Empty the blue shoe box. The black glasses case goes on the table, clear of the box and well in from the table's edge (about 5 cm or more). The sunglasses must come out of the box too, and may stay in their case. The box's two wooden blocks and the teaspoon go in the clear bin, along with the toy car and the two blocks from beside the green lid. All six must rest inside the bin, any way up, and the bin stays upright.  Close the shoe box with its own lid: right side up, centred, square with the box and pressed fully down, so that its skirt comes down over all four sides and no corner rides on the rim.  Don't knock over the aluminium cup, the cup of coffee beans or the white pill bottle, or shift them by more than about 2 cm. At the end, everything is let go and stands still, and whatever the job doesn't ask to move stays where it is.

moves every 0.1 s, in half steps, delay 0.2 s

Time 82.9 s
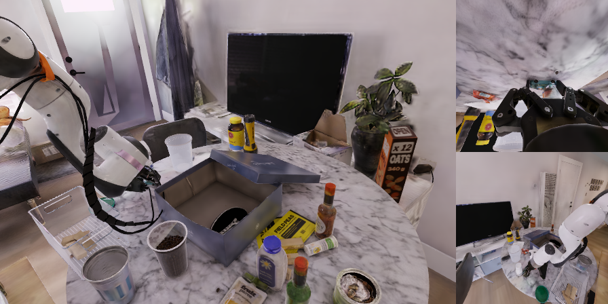C528 R408643458513587548404500526071e385508361

hold
hold
R497498490
R496496483
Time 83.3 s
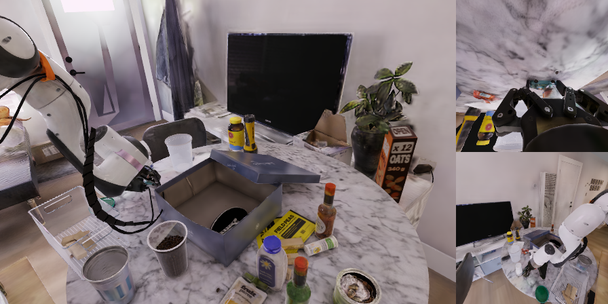C528 R408643458513587548404500527071e385508361

R492464463
R488432442
R483398432
R479372429
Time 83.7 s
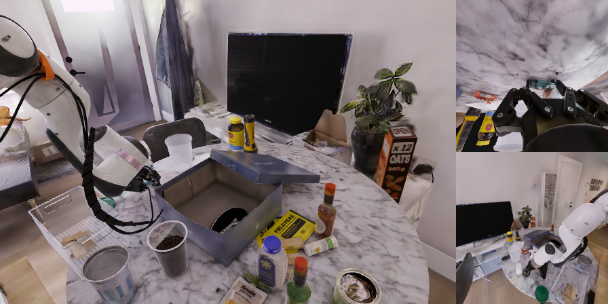C528 R408643456513587547404500527071e385506360

R475356429500502502490
R474348427498502504490
R476344421489508505490
R477338415483512508490
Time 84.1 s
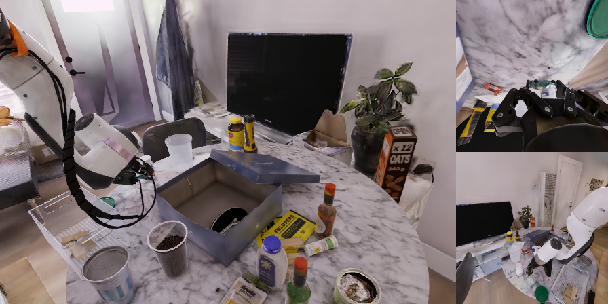C528 R405629450513587547404500527071e383493354

R483374432487508507490
R487380412485510508490
R484398386481514510490
R471436372479514512490
